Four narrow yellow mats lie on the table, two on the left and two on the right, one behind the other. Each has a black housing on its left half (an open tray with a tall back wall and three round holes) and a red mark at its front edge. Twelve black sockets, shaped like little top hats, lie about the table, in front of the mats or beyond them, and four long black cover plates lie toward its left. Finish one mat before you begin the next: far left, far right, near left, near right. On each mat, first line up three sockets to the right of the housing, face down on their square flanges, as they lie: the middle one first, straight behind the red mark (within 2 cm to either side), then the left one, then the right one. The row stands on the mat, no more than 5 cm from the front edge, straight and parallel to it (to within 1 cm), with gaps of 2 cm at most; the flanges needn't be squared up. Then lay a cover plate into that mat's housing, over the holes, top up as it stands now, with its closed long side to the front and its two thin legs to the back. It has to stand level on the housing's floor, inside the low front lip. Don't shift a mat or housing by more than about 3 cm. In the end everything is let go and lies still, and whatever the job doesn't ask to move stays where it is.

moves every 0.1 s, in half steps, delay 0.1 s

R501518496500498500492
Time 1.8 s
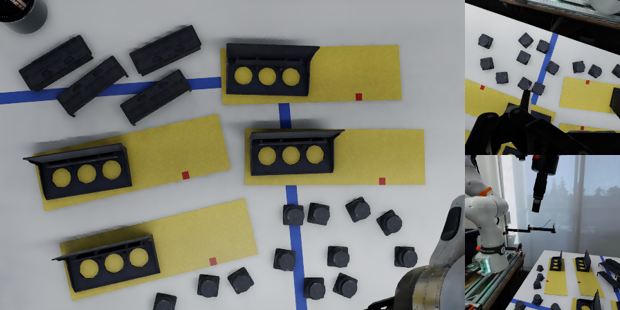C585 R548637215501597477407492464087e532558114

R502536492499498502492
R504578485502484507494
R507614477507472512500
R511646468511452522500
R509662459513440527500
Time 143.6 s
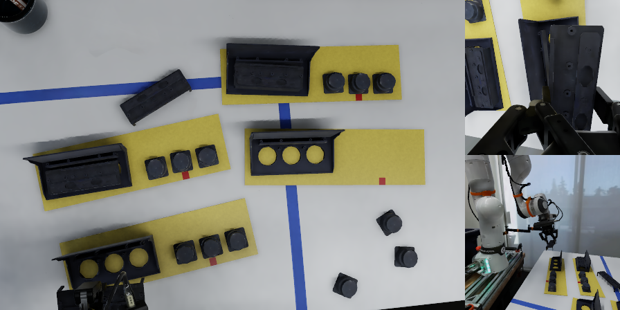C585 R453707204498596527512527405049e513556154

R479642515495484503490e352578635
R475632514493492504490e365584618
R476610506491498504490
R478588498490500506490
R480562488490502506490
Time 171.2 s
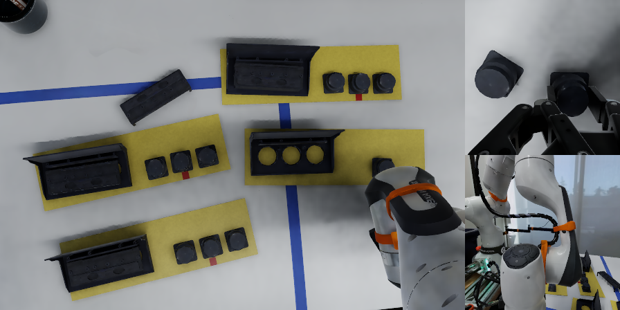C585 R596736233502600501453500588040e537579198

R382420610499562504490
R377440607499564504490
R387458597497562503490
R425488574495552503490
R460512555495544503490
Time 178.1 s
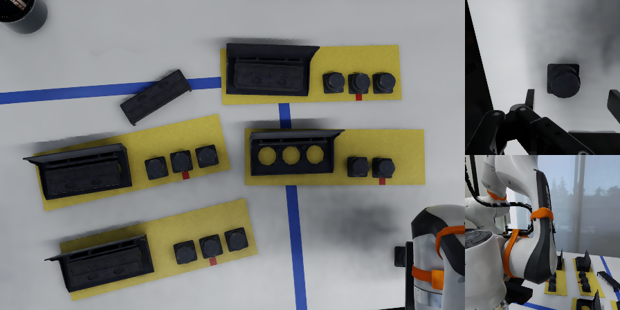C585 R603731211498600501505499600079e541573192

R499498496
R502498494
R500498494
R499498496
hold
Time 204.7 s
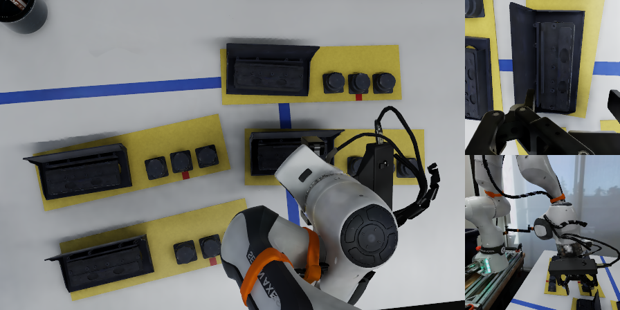C585 R542715257499597525502525403080e530563179

hold
hold
hold
hold
hold
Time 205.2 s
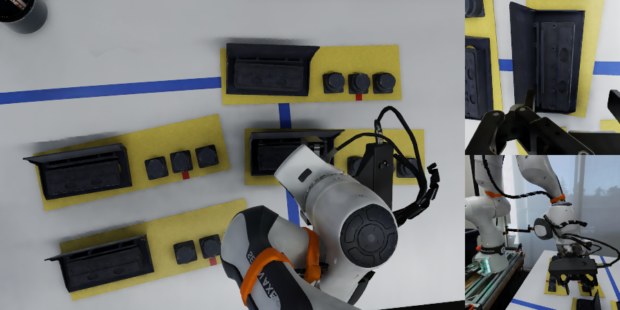C585 R542715257499597525502525403080e530563179

hold
hold
hold
hold
hold
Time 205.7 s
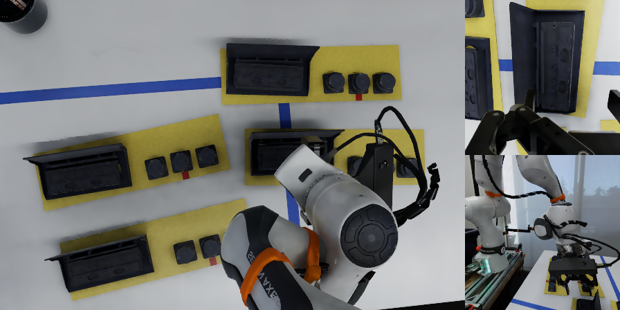C585 R542715257499597525502525403080e531563179

done
